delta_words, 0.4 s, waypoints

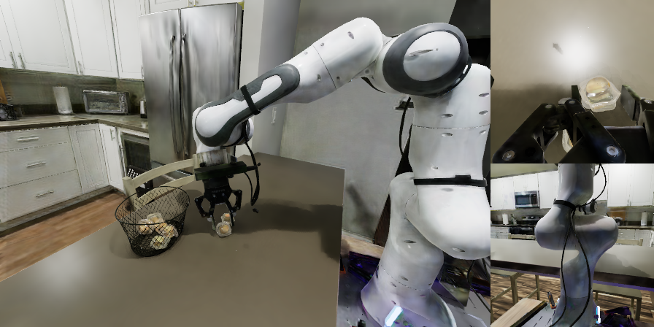R -41 374 500, 22 92 -33, -95 13 -28, 50. Camera 408, 2 34 94, 100 -7 0

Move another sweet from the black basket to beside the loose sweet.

R left 8 up 95 away 4 tipnear 2 ccw 23 tipleft 6 close 1
